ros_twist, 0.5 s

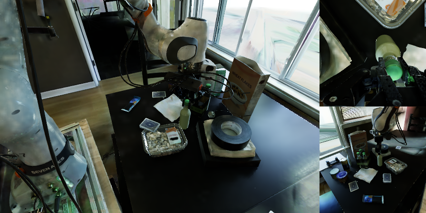R 529 2 158, -3 -2 -100, -40 92 -1, 26. Camera 146 -405 618, 39 66 -65, 85 -53 -3

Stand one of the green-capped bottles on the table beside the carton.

twist: {linear: {x: 0.000, y: 0.000, z: -0.017}, angular: {x: 0.00, y: -0.01, z: 0.00}}
gripper: {position: 0.000}
